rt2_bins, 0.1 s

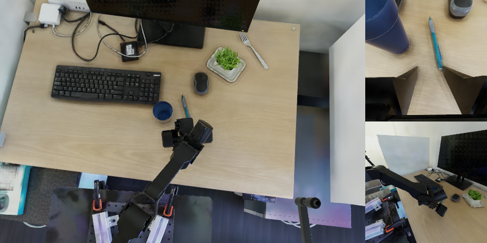R 573 13 15, 43 34 -84, 60 -80 -2, 51. Camera 365 -95 1158, 20 12 -97, 50 -86 0

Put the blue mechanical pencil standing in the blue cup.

0 128 127 128 127 127 128 106
